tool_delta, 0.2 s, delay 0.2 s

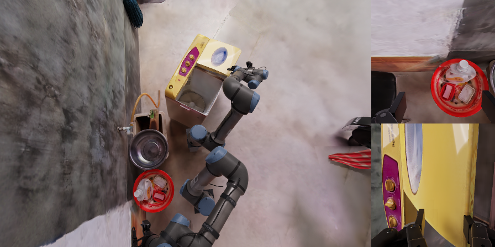R 380 1386 833, -78 48 40, 43 87 -22, 45. L -228 1057 -333, -48 88 -4, -10 -1 100, 88. Camera 2259, 0 97 25, 100 0 0

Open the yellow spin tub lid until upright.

R500474490493500500500
